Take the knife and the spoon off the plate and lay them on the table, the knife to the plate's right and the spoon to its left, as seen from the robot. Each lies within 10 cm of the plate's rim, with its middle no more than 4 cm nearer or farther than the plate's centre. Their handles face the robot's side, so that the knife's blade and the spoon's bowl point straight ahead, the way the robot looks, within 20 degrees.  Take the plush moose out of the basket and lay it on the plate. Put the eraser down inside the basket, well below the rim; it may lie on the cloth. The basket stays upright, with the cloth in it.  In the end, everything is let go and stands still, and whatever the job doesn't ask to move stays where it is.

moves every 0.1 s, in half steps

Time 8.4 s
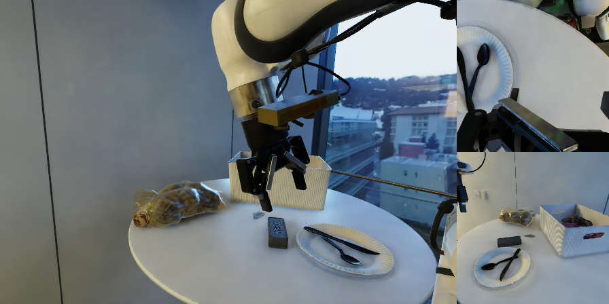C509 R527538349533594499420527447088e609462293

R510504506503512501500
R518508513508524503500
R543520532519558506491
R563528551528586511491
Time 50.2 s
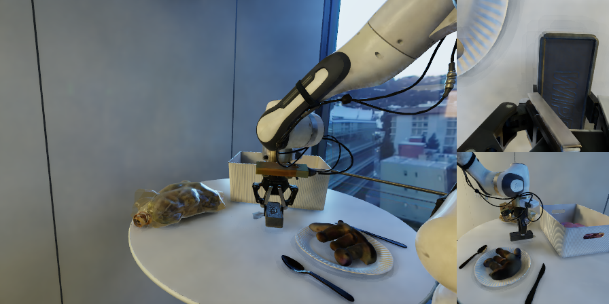C509 R537575417500600500401500516047e589456323

R497494499
hold
hold
hold
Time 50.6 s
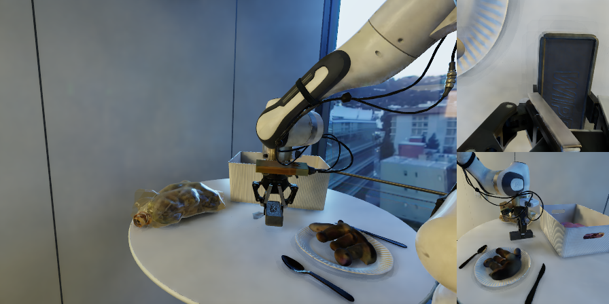C509 R536574417500600500401500515047e589456323

hold
R502480504
R501460506
R502406517
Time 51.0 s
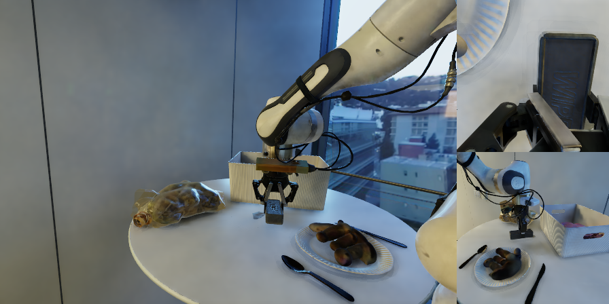C509 R537573417500600499401500516047e590456323

R503360525503502501490
R504324531503504501490
R504308536
R510318564500504500490
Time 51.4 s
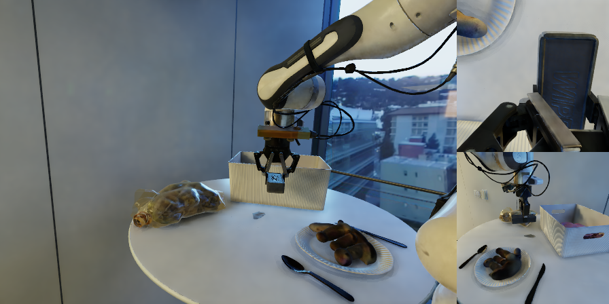C509 R537547422499600500401499517047e592456318

R515338593500504500490
R521390641499506498490
R526440679498506496490
R528484709496506496490
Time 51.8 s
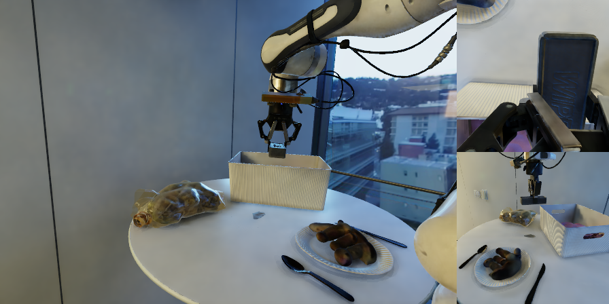C509 R540526437496600502402496519047e591457325

R529512725495504494490
R527524730496504493490
R527528730498504492490
R522560708498504492490
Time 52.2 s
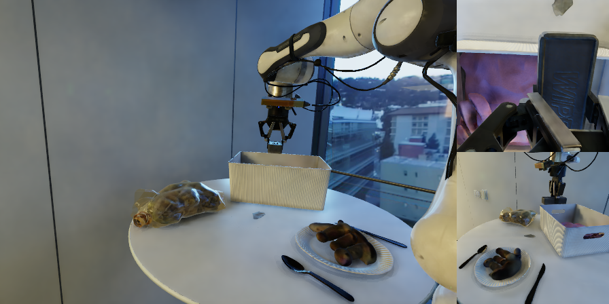C509 R545529465497600500402497521047e584463350

R522590688498504492490
R514630640499504494490
R509654600501504493490
R503638565504502496490
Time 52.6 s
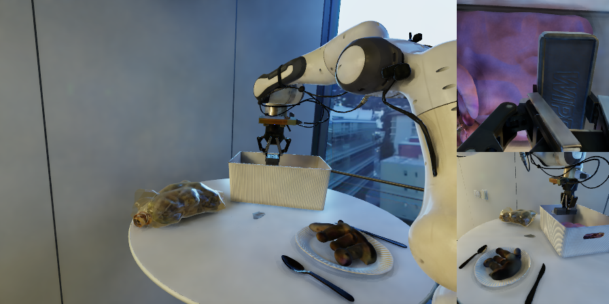C509 R547544482498600497403499522047e580473367

R502612544505502497490
R504574527507502496490
R507548519507502496490
R507526514507502496490
